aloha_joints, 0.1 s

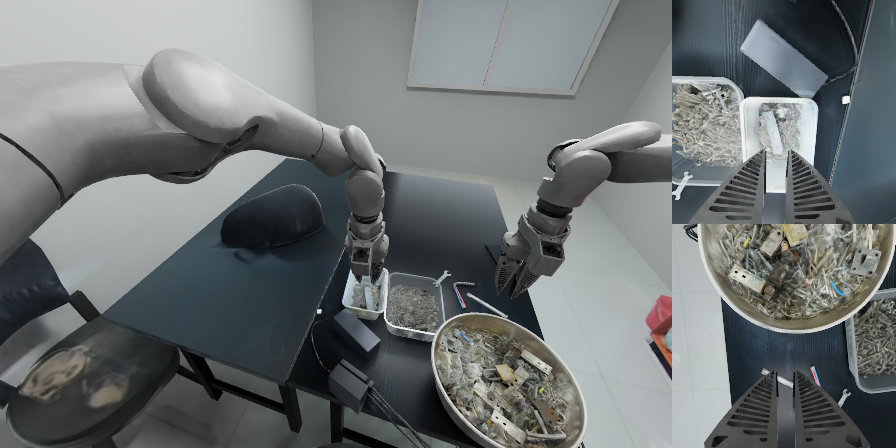R joints 45 -66 -109 -76 -18 58 63, 499 -401 137, 0 0 -100, 35 94 1, 20. L joints -53 -4 135 -58 5 -40 -37, 565 -62 108, 15 -9 -98, 22 97 -5, 27. Base. Camera 52 23 669, 81 0 -59, 0 -100 0
[-0.924, -0.068, 2.351, -1.015, 0.086, -0.692, -0.646, 0.22, 0.779, -1.147, -1.899, -1.319, -0.309, 1.013, 1.097, 0.17, 0.000, 0.000, 0.000]

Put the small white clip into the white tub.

[-0.930, -0.046, 2.374, -1.025, 0.045, -0.704, -0.660, 0.22, 0.779, -1.147, -1.899, -1.319, -0.309, 1.013, 1.097, 0.18, 0.000, 0.000, -0.001]
